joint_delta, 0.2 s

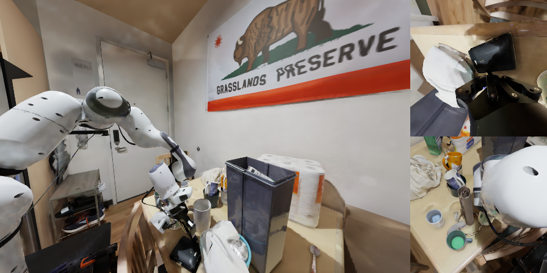R joints 42 41 -33 -123 147 193 -136, 480 -91 41, 29 -40 -87, 0 91 -42, 0. Camera 250 -452 530, 62 78 -12, 78 -62 0

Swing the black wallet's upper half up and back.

R500487498503502532502501
